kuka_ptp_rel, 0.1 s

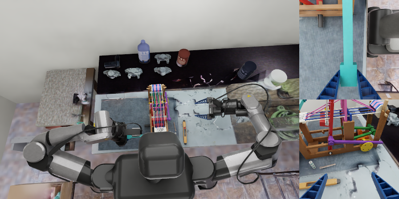R joints -79 -102 99 -83 3 -72 -24, 349 -295 152, 15 85 -50, 98 -18 0, 76. L joints -88 90 -53 -145 -64 -74 -80, 205 137 167, 2 -26 -97, -100 -2 -2, 26. Camera 21 -1 1133, 39 -1 -92, -6 -100 -2

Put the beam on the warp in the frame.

R: GRIP(76.2)
L: PTP_REL {A1 -0.29, A2 -0.64, A3 -0.07, A4 0.05, A5 -0.17, A6 -0.09, A7 -0.69}
L: GRIP(0.0)
